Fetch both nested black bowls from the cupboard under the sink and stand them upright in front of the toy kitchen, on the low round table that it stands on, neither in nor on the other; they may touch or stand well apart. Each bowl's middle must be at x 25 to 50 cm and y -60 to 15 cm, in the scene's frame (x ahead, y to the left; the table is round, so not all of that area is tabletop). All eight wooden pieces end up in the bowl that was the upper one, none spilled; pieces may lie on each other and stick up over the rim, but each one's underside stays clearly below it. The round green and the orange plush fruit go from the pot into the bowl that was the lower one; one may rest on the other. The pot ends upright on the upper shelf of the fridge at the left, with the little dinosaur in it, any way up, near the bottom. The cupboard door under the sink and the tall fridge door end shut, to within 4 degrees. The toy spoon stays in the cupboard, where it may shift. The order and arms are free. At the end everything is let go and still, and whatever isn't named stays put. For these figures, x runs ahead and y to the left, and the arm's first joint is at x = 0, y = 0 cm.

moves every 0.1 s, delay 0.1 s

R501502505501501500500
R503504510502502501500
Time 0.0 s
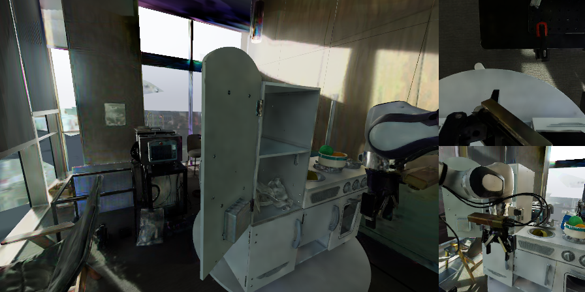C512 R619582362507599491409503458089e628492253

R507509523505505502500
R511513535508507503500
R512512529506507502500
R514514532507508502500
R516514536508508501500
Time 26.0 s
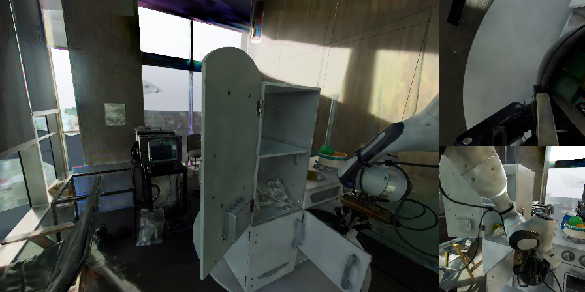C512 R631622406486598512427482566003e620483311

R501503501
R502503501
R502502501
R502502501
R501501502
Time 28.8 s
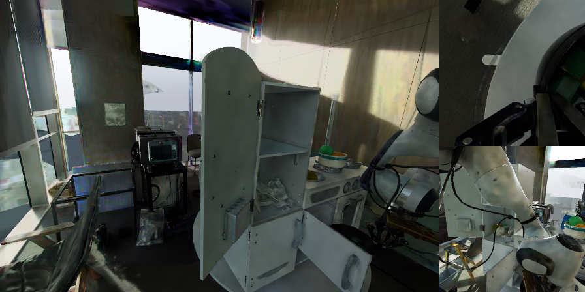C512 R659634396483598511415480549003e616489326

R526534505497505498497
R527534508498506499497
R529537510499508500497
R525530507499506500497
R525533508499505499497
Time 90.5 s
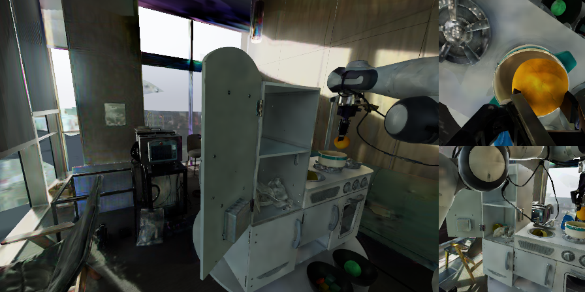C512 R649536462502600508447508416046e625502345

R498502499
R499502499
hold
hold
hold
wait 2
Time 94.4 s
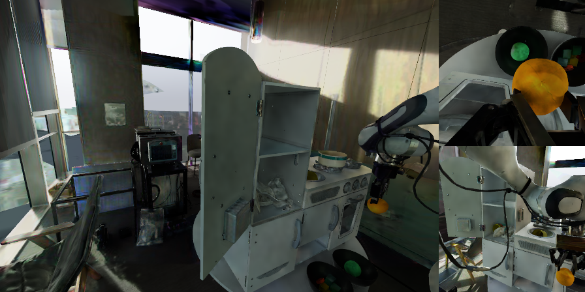C512 R663594411500600502417501445046e621483308

R507534493500507498490
R508537494500507498490
R508542493500508498490
R508533495500507499490
R507536497499506499490
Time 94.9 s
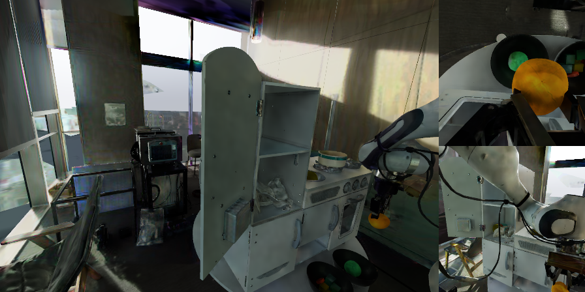C512 R664609406500600501412501452046e623484312

R507538500500506499490
R506543501500507499490
R505535503500506499490
R505537504500505499490
R505539507500505499490
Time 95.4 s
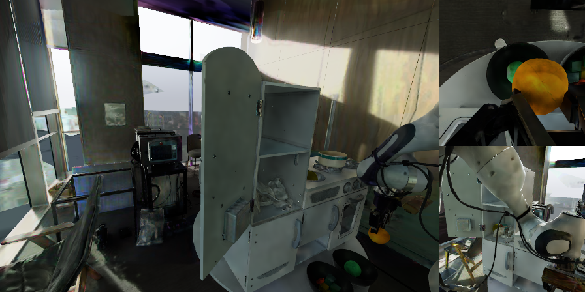C512 R664622404500600500410500456046e625486319

R504545508500505499490
R504537507500504499490
R504540508500504499490
R503542509500504499490
R502546510501504500490
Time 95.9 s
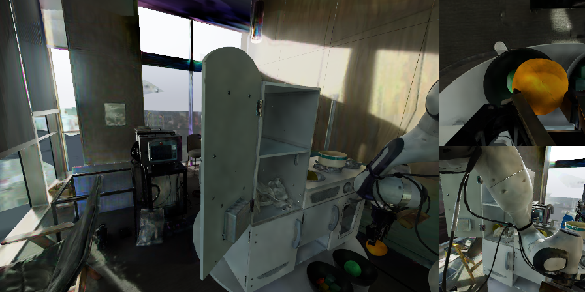C512 R665636404500600500408500461046e627491328

R502538511500503500490
R502540511500503499490
R504542513500503499490
R504546514501504499490
R504539514501504500490
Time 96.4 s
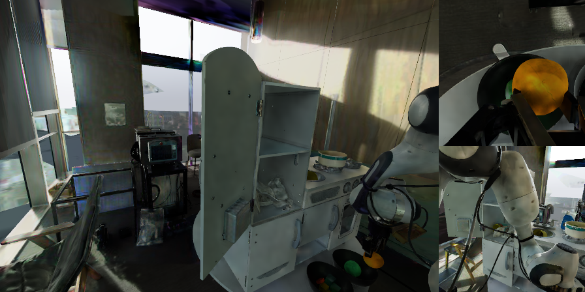C512 R664650403500600500407500464046e630497338

R504542514500503500490
R505544514500503500490
R505542515500503499490
R504542514
R504541514
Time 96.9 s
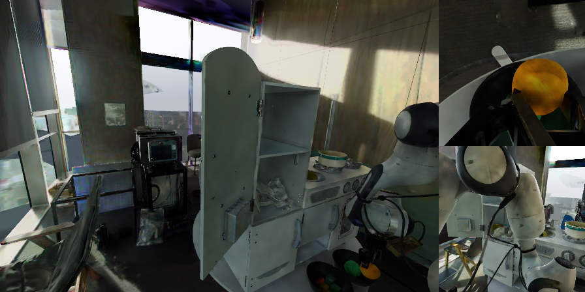C512 R664664403500600499406499467046e633506347

R503532514
R504525513
R504515513
R504508512
R504504512
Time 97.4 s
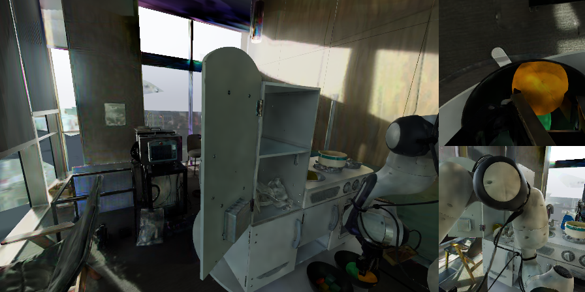C512 R664672404500600498405499468046e635512352

R503503511
R503503511502501500527
R503503510501501500527
R502504509501501500527
R502504506501501500520
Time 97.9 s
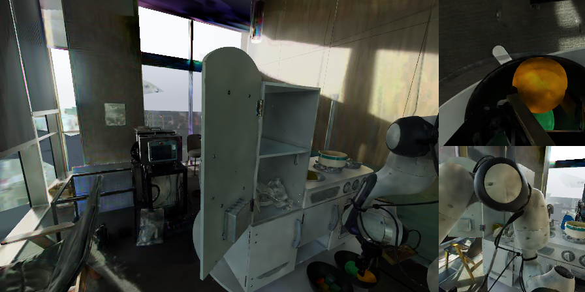C512 R665672406500600500405500468062e636512353

R501503503500500500511
hold
hold
hold
hold
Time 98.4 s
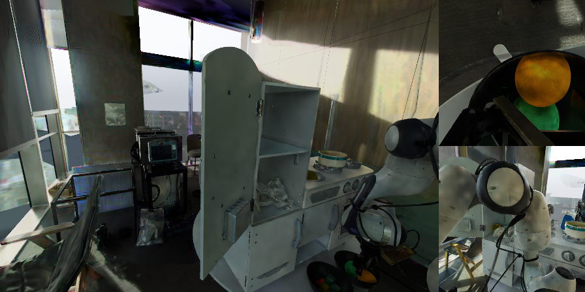C512 R665674407500600500405500469073e636513353

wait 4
R500492499
R500486499
R500469499
R499452498
R498439495
R497431491
R495441488
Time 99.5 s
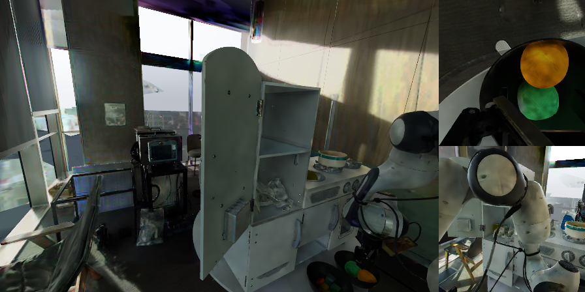C512 R666661410500600502405500469073e634507348

R494453486
R494472486
R494486486
R495494487
R496497489
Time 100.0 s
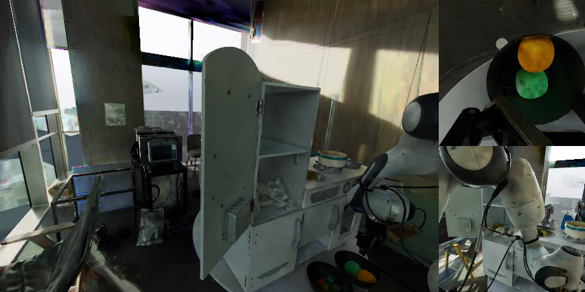C512 R665650409499600502405500469073e631499340

R497497490
R498496492
R498496493
R498495495
R499496497
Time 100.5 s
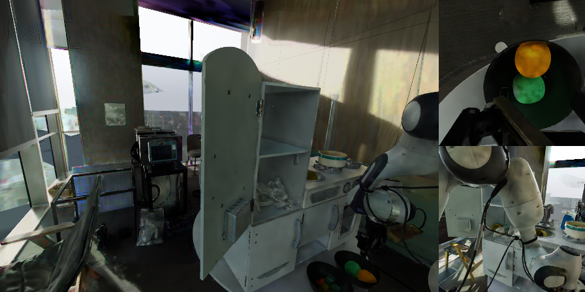C512 R665650407500600500405500468073e630499340

R499498499
hold
hold
hold
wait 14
R501500502
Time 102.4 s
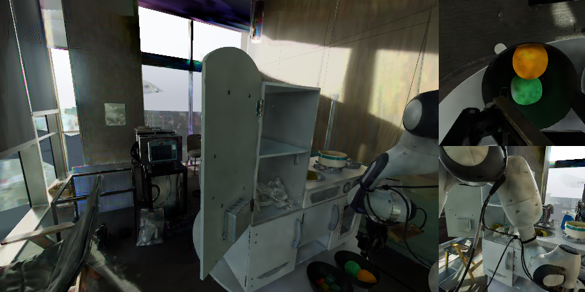C512 R665649407500600499405500468073e630497338

R501500502
R502494503502501500500
R502488503503501500500
R503470505506503501488
R504453506509504502488
R505433507513506503478
R504420505515506504489
R502413500515506505478
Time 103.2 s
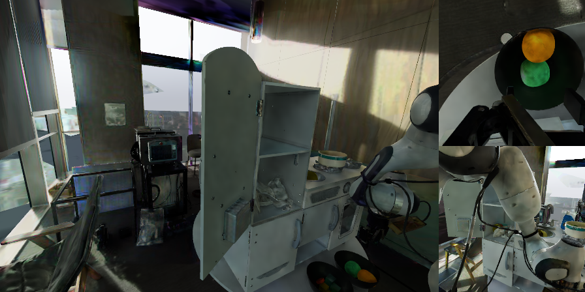C512 R668636413501600510404503474050e628493331

R500411497515505506488
R498412498516505506483
R497415500517505505492
R497418503519505505492
R497420506520505505500
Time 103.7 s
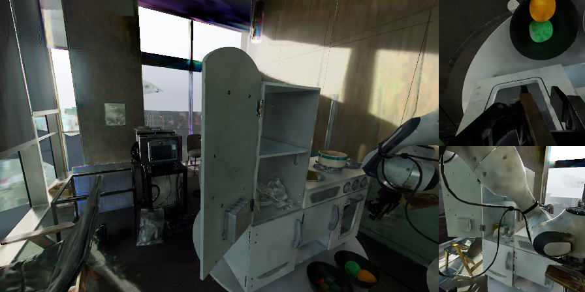C512 R671602419499594533401504484031e623484310

R498422507520505504500
R499422509520506504500
R499423510521506504500
R500422513522506504500
R501422518522506503500
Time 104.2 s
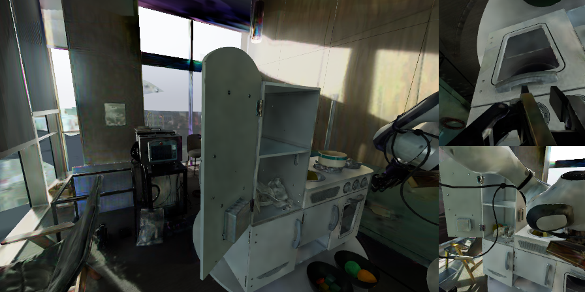C512 R672576425499585553400503493030e618481297

R501423521522507502500
R496431529521507502500
R491439535520507502500
R486455539516506502500
R483468541513505502500
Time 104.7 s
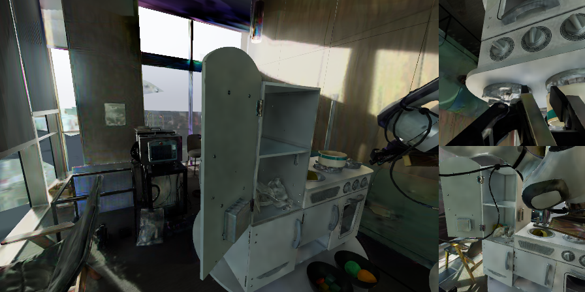C512 R670550436503569573400502502030e617481291

R484478541511505502500
R490487533508504502500
R493491530506504502500
R496492527505504501500
R496491525505504501500
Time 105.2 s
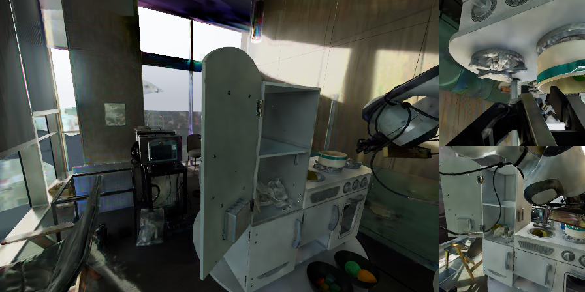C512 R664544448504562578400499506030e617481296

R496491523505503501500
R497493519505503501500
R499494516504503501500
R501496511503503501500
R501496510503502500500
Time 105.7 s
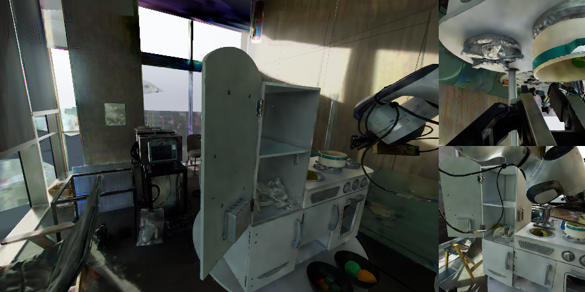C512 R661542454505559581400498508030e618481300

R501496509503502500500
R500496510503502500500
R499496511503502500500
R500497509503502501500
R501498507503502501500
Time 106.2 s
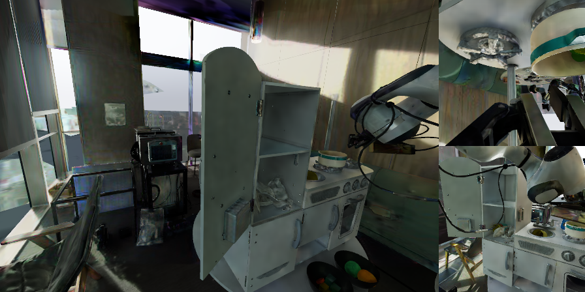C512 R660540457505558581400498508030e618482302

R503499504502502500500
R504499503
R504499502
R504499502
R503500501
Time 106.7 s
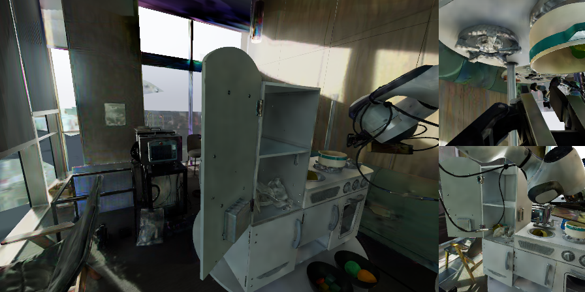C512 R660540457506557582400497509030e618482303

R502500501
hold
hold
hold
hold
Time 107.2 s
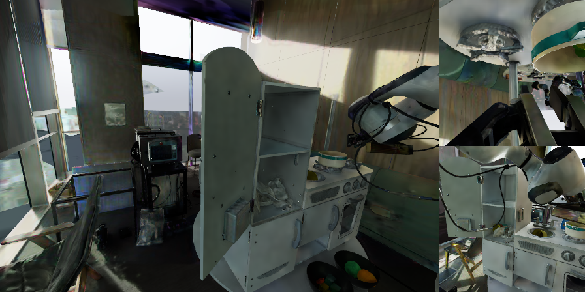C512 R661540458507556582401497510030e618482303

hold
R500503502
R500506505
R499514513
R498521520
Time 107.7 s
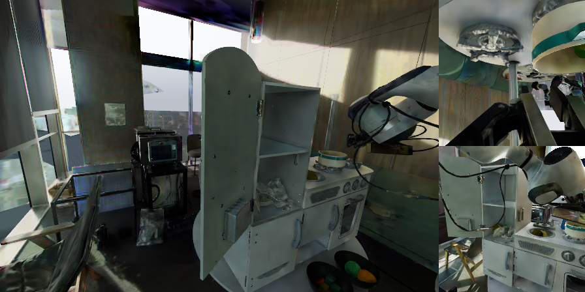C512 R661541458506556582400497510030e618482305

R498527526
R499531530
R501527527
R502522524
R503513517
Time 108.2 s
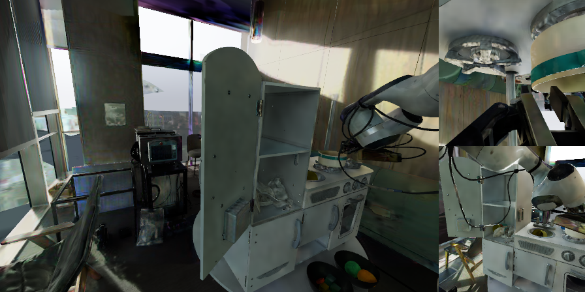C512 R660553467506557582400497509030e618484315

R502505512
R501500507
R500497504
R500496502
R499497501
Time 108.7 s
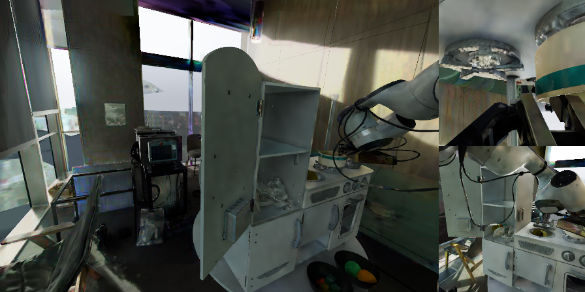C512 R660554469506557582400497509030e619486319

R499498501501500500470
R499498500501500500470
R500498500500500500473
R500499500500500500483
R500499500500500500493
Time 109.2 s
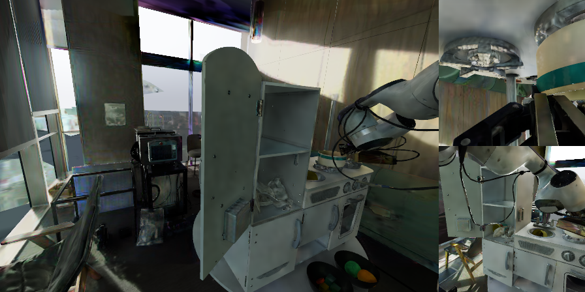C512 R660554469506556583400497509006e618486319

R500500500500500500495
R501499500500500500495
R501499500500501500495
hold
hold
hold
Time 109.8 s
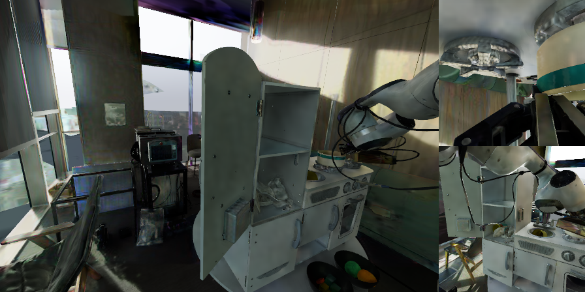C512 R660554469507556583400498510005e618486319

hold
R500497500
R500494500
R501485497
R502476494
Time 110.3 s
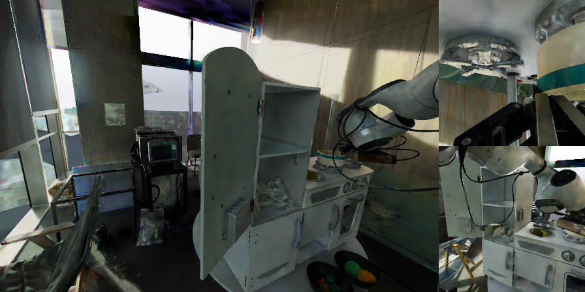C512 R661553470507556582401498510005e618485318

R503467490
R502462485
R500468483
R498476481499498502495
R497489482498497502495
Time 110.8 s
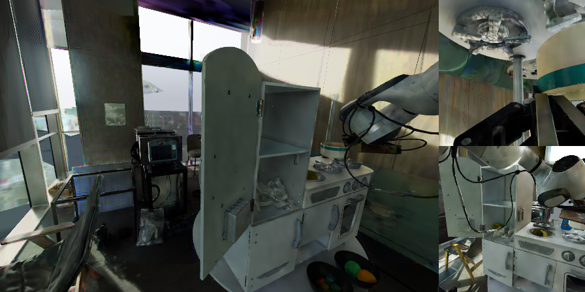C512 R663540469510554583401499512005e619484315

R495498484497497502495
R495504487497498502495
R495505488498498502495
R495505489498498502495
R495503489498498502495
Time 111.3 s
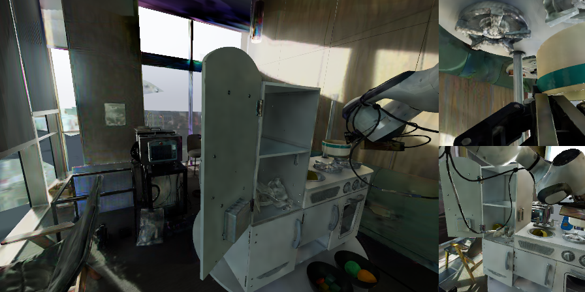C512 R663539468509555583401499511005e619483312

R496502490
R498500492
R499499495
R500500498
hold
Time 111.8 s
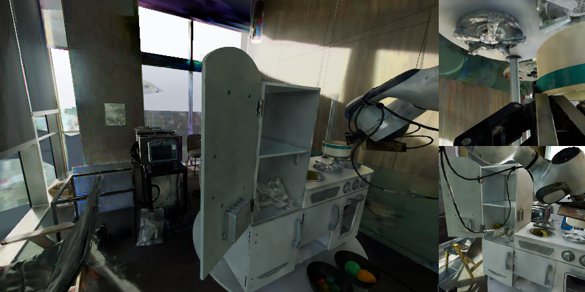C512 R662539465506556582401497510005e619483310

R501501502
R501501503
R501500503
R500500503
R500500503
R500500503
R501500503
R502500502
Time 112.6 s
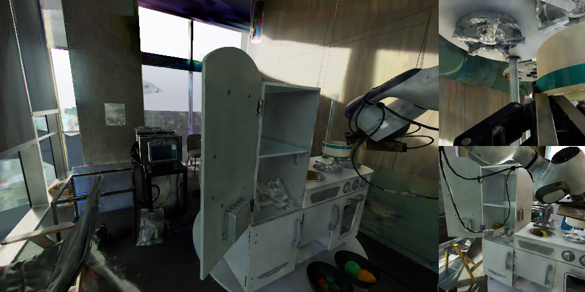C512 R662540465506556582401497510005e619483309

R502500502
R502500503
R501500503
R501499503
R501499502
R500499502
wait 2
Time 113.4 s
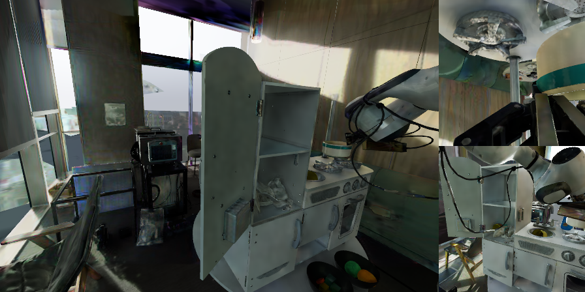C512 R662540465506556582400497510005e619483309

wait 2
R499498494
R499497488500502500495
R497493474500505500495
R496490459500507500495
R493491457500506501495
R490491448500507501495
R490490443500508501495
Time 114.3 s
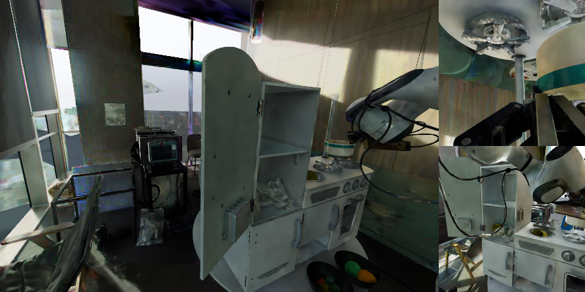C512 R662536459511556582401498515005e617482303

R490491438500509501495
R491494448500507501495
R489494447500505501495
R487494446500505500495
R485493442500505500495
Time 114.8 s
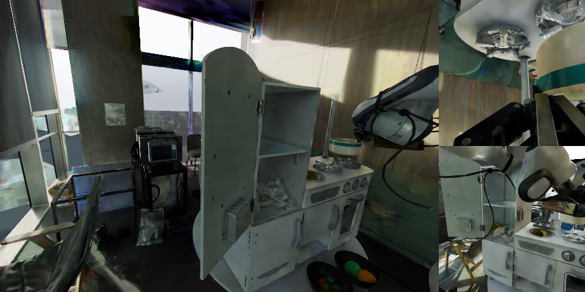C512 R660532445517555581403498522005e612481288

R479492440499503500495
R474491440499500501495
R471490440498498501495
R478495452
R476495454499498501495
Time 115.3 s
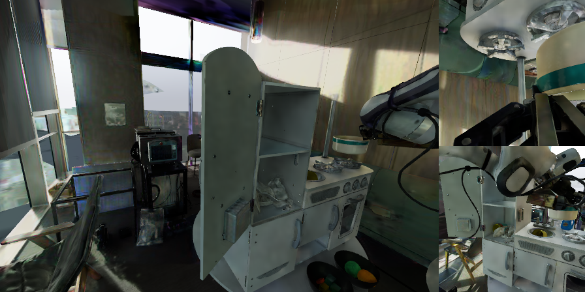C512 R653526430517555582402498522005e604484272

R473496455499496501495
R468495454499495501495
R473497461499496501495
R472496459499495501495
R471496457499494501495
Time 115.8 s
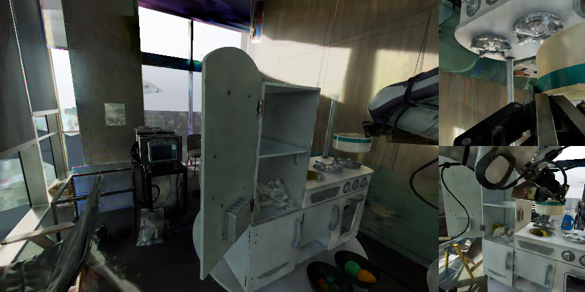C512 R644522419513555582401499517005e600490257

R468495454499493502495
R474497461499495502495
R473496460499495501495
R472497459499495501495
R468496456499494501495
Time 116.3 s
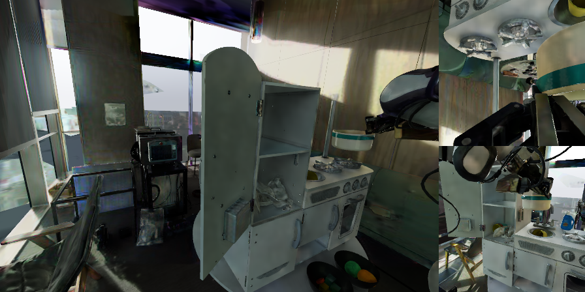C512 R633517407506556583400499508005e597499243

R475499464499495502495
R471501464500496502495
R468503465499496502495
R463504465499495502495
R457504466499495502495
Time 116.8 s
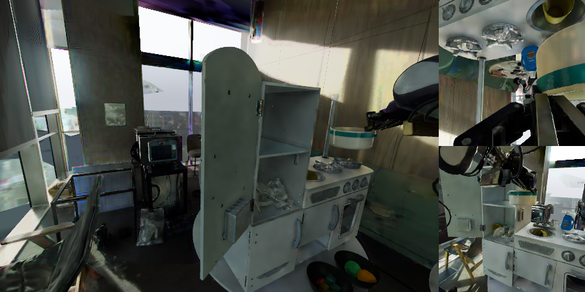C512 R623514398501556583400499502005e597508234

R455506467500495502495
R454508468500496502495
R467509475
R467510476499498502495
R466510477499497502495
